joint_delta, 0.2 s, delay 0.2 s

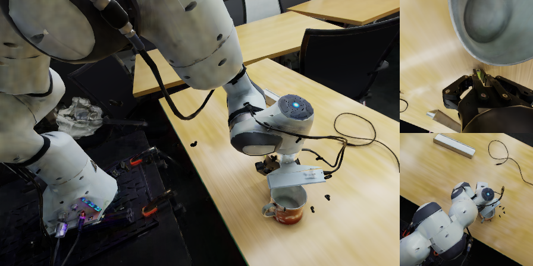R joints -36 47 15 -117 3 161 -97, 546 -158 18, 8 19 -98, -92 38 0, 16. Camera 240 -487 628, 20 72 -66, 89 -41 -18

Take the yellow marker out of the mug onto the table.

R498495501496500499500526
